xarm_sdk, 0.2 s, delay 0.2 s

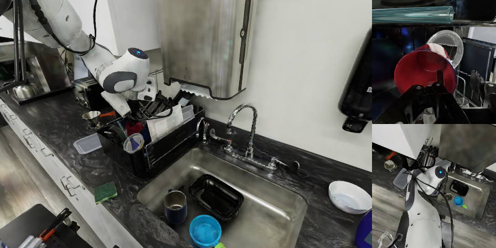R 578 155 324, 6 42 -90, 14 89 43, 41. Camera 75 -471 742, 73 46 -51, 52 -85 -4
arm.set_servo_cartesian([578.0, 155.4, 324.2, 154.6, -0.3, 171.0])
arm.set_gripper_position(390)

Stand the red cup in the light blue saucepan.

arm.set_servo_cartesian([575.2, 156.3, 309.0, 155.8, -0.1, 171.4])
arm.set_gripper_position(10)
